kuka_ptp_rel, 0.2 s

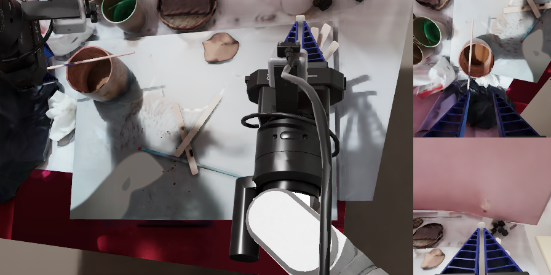R joints -4 -26 50 -95 75 49 13, 412 -146 157, 98 0 -21, 0 -100 -1, 9. L joints -63 57 -70 -94 72 74 111, 371 221 162, 0 0 -100, -97 -26 0, 40. Camera 136 -204 859, 17 25 -95, 4 -97 -25

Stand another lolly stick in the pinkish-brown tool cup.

R: PTP_REL {A1 -1.15, A2 1.57, A3 1.16, A4 6.68, A5 4.52, A6 0.09, A7 6.58}
R: GRIP(0.0)
L: GRIP(39.9)
